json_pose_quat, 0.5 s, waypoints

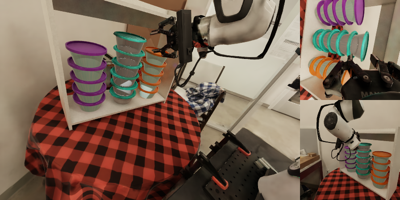R 588 51 400, 87 27 -42, 39 15 91, 56. Camera 178 415 494, 57 -61 -56, -59 -77 24
{"arm": {"position": [0.588, 0.051, 0.400], "rotation": [0.327, 0.491, 0.683, 0.431], "gripper": 0.056}}

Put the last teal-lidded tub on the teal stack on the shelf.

{"arm": {"position": [0.543, 0.039, 0.415], "rotation": [0.329, 0.490, 0.679, 0.437], "gripper": 0.088}}
